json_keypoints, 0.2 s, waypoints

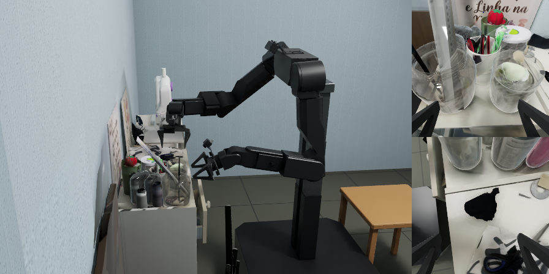R 518 -42 99, 9 51 -86, 99 -16 1, 99. L 443 223 90, 93 -1 -36, -1 -100 1, 99. Camera 565 1784 804, -10 -93 -34, -99 11 0
{"right": {"points": [507.2, -103.2, 201.6, 459.1, -32.5, 98.4, 576.6, -51.7, 99.2]}, "left": {"points": [330.9, 224.6, 133.4, 442.3, 163.5, 91.0, 443.4, 282.6, 89.6]}}

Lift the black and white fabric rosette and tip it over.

{"right": {"points": [514.2, -96.7, 203.5, 463.9, -29.4, 99.2, 581.7, -46.5, 99.2]}}
